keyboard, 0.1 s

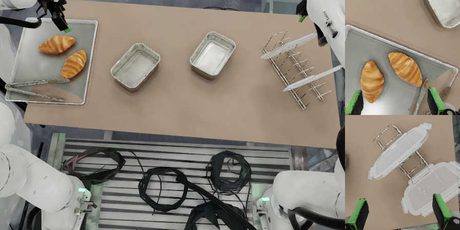R 459 803 640, 2 98 20, 98 2 -22, 81. L -357 885 701, 13 99 7, 34 2 -94, 80. Camera 1114, 1 93 37, 100 -1 0

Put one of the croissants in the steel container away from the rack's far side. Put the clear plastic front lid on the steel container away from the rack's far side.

R> d4 r1 e1 L> a2 w1 e1 j1
